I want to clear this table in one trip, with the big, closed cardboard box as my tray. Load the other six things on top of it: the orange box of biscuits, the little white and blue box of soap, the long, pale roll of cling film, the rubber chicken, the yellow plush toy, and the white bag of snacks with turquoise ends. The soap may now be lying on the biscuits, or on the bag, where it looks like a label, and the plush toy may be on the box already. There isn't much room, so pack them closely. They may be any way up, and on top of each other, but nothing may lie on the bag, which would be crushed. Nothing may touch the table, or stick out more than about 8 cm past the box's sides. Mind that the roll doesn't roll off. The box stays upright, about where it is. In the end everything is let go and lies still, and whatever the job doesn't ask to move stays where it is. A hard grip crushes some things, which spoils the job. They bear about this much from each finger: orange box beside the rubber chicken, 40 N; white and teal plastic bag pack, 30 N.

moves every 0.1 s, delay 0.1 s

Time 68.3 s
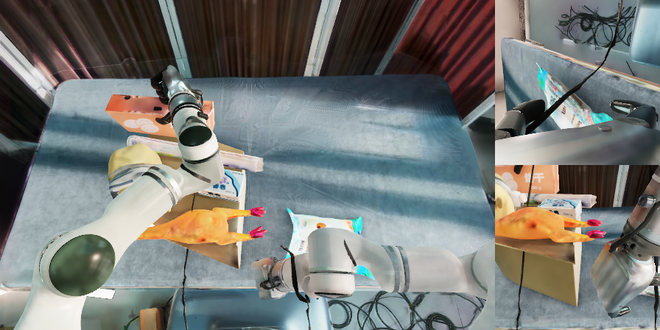C562 R524685274570572507429570490071e579601266 L448643363438579499502503600048e452587268

L496498500
L496498500
L497498500
hold
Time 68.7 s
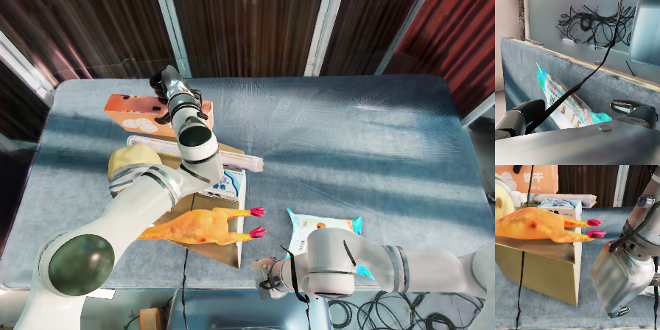C562 R524685274569572507429570490071e579601267 L447643363438578499501503600048e452587268

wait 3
L500504499
L499508499
L499510498
L500510498
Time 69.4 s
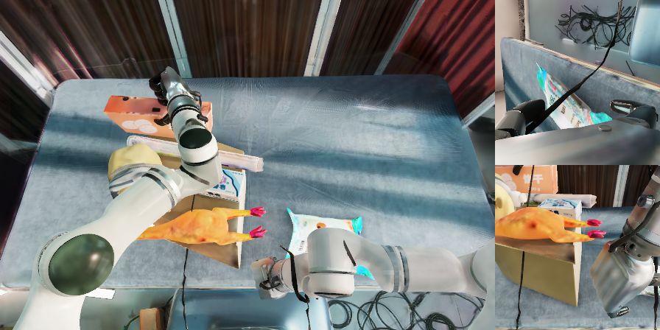C562 R524685274569572507429570490071e579601267 L446645363438578499501503600048e451588268

L501508499
L500507499
L500505499
L501502499
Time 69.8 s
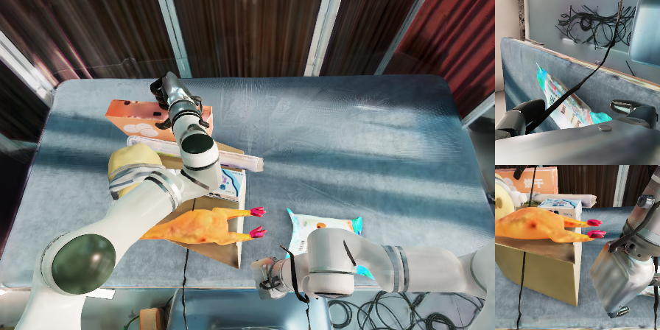C562 R524685274569572507429570490071e579601267 L446647362438578499501503600048e451589268

L501501500500500500529
L501501500500500500529
L501501500500500500521
L502502499499500499506
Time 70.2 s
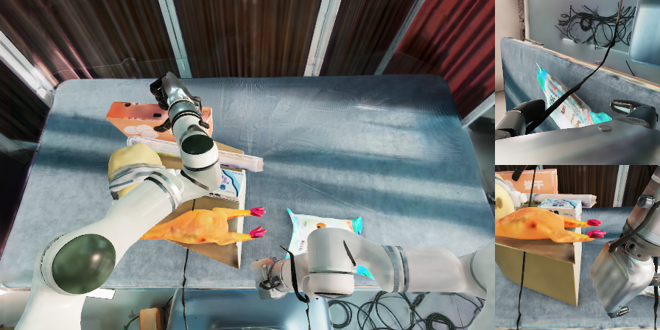C562 R524685274569572507429570490071e579601267 L446647362437578499501502600065e451589268

L501502499
L502501500
hold
L501490500
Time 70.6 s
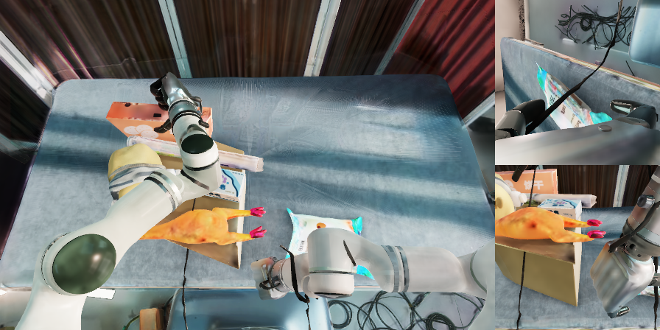C562 R524685274569572507429570490071e579601267 L446647362438578498501503600065e451588268

L501479500
L500475501
L500481500
L500490499
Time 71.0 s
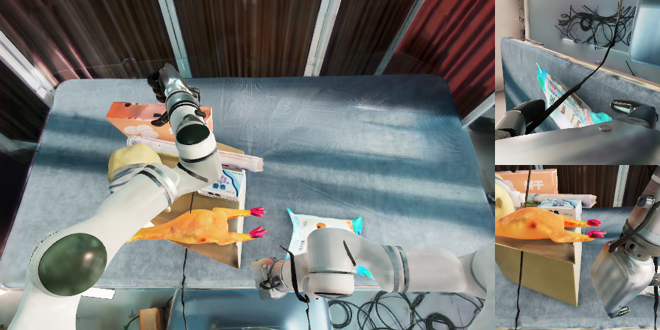C562 R524685274569572507429570490071e579601267 L447639362438578498502503600065e451585268

L499496499
hold
hold
hold
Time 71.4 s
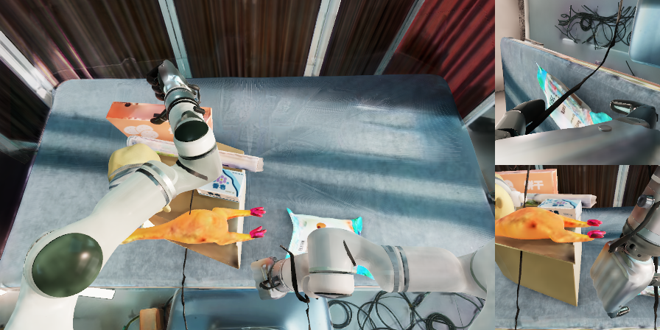C562 R524685274569572507429570490071e578602267 L447638362438578498501503600065e448582267

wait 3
R499507502500495498500 L493491497
R498514504500490496500 L486482494500501499500
R498521503500486495500 L477482492500500497500
R498525503500483494500 L474488490500500497500
R502527508500486494500 L470493487499501497500
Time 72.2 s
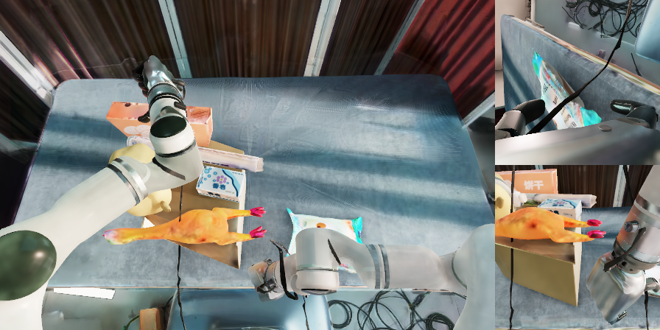C562 R523693276571566523438575476071e574606268 L439633359441581498502504600066e439576265

R504527514500489495500 L468494485499501497500
R506527517500490495500 L466494485500501496500
R504517509500494497500 L479495491
R506507510 L479495490500500498500
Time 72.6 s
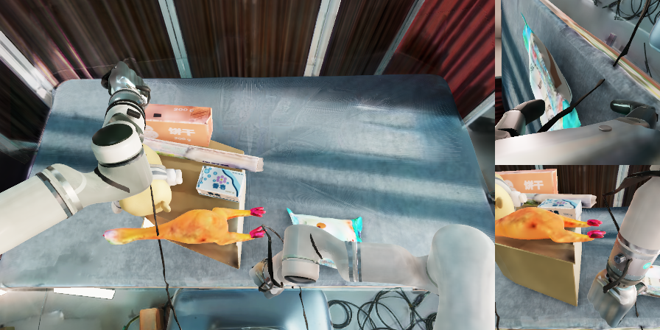C562 R525703282571562533447579468071e570610269 L427631353444583498503505600066e424569260

R508503518 L477497486500501496500
R511503520 L467496483500500497500
R507501513 L479496489
R506500508 L481497488501500498500
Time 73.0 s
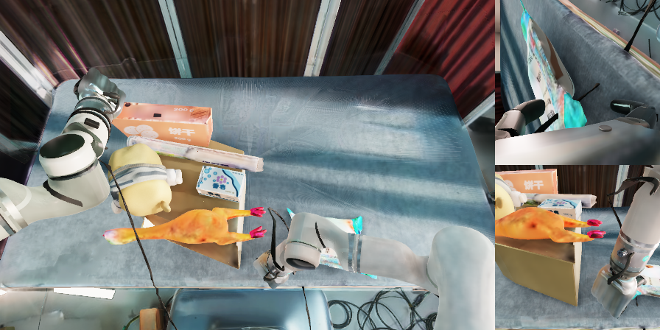C562 R528704289571562534447579468071e570611268 L417630347447585497503505600066e414564253

R506500508 L477497484501501496500
R506500507 L475496486
R504499503500501499460 L478496486501500498500
R502499500500501499460 L478497482501501497500
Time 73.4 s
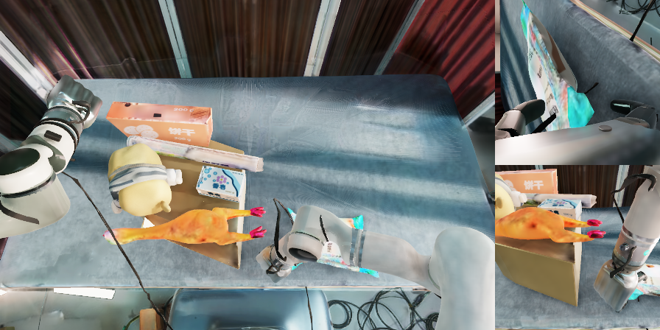C562 R529704291571562534447579468044e571611268 L408629340451587499505504600066e407561246

R502499500500500500460 L472496481
R502500500499500500472 L477497484500500499500
R501500499499501500489 L483498487500501498500
R500501498499501500492 L487498490
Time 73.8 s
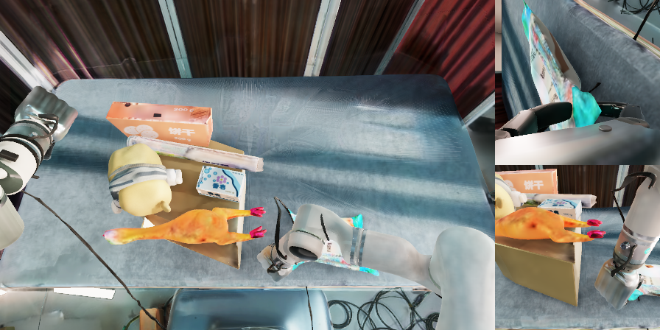C562 R529704292571561534447579468012e571611268 L398628333453588499504504600066e401558237

R500501498500500500492 L489498491
R500501498500500500492 L492499493501500499500
R500501498 L492499494
L494499495
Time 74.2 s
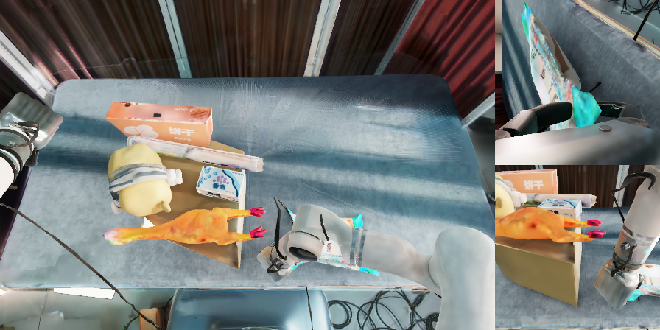C562 R529704291571561534447579468011e571611268 L394628330454589499504503600066e399556232

L495499496
L496499496
L495499496500501499500
L495499496
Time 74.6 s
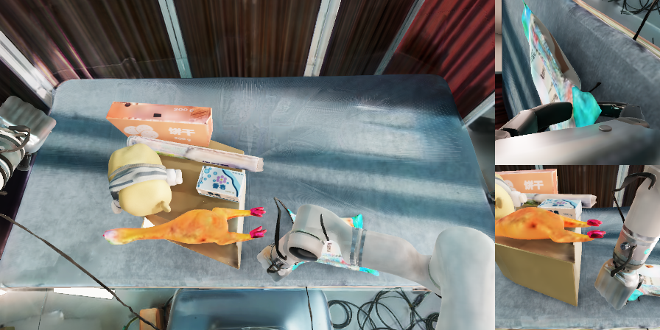C562 R529704291571561534447579468011e571611268 L392627328455589500505503600066e399555230

L497499498
hold
hold
hold
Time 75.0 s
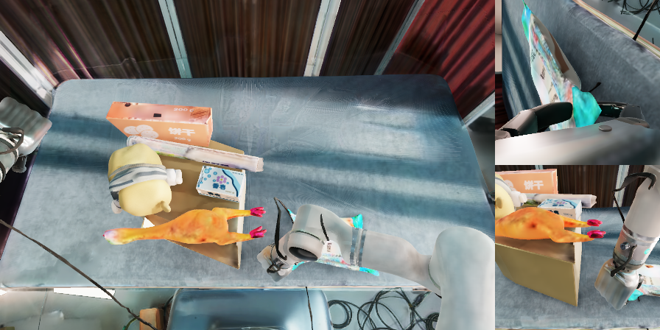C562 R529704291572561534447579469011e571611268 L391627327455589500505503600066e398555228

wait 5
R502494497
R504488496
R506481497
R508478499
R506483500
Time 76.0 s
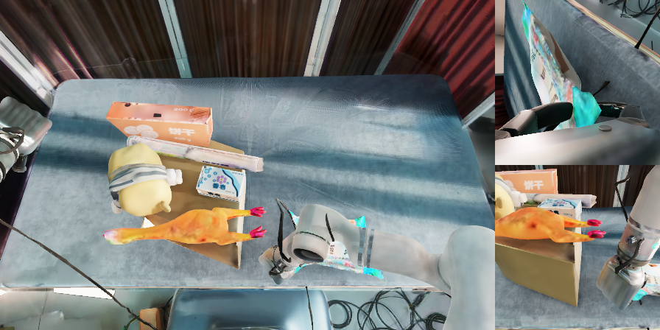C562 R531698289571562533447578468011e573608268 L391627327455589500505503600066e398555228

R505489501
R502495501
R502498502
R502498503
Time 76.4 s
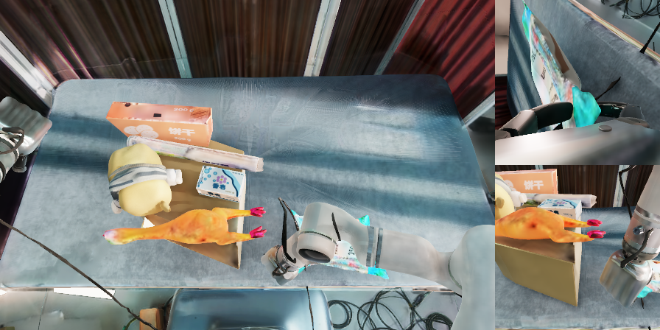C562 R532696288571562533447578468011e575606268 L391627327455589500505503600066e398555228

R501498503
R501498503
R501498503
R501498502
R501499502
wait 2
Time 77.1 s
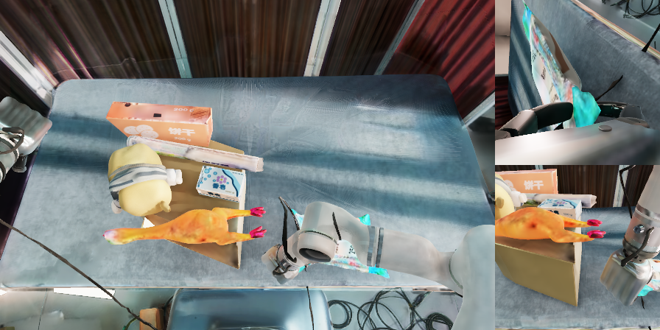C562 R532695289571561534447579468011e577605267 L391627327455589500505503600066e398555228

R507490497500497500493
R514481494501494500493
R516475494502489500493
R514473495503484501493
R510471497503483501493
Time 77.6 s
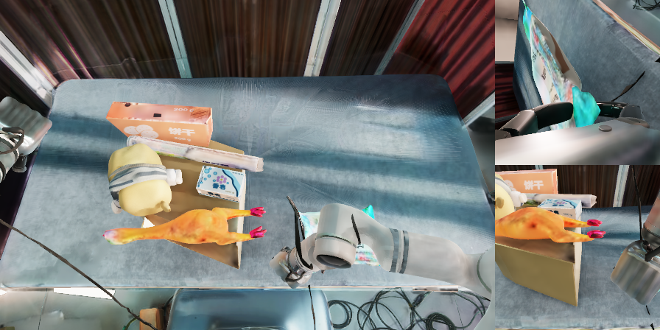C562 R537686287564561548453580462011e583599265 L391627327455589500505503600066e398555228

R507471499503483500493
R502467502503482500493
R501464504502482500493
R496458507501482500493
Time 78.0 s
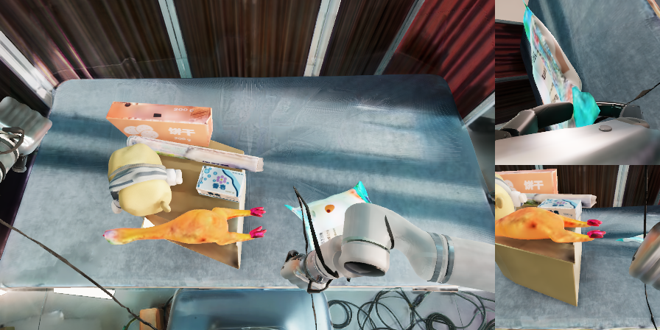C562 R539672288548558566465581454011e587590261 L391627327455589500505503600066e398555228

R492454510501483499493
R486451512501482499493
R483451512501482499493
R480456509501482499493
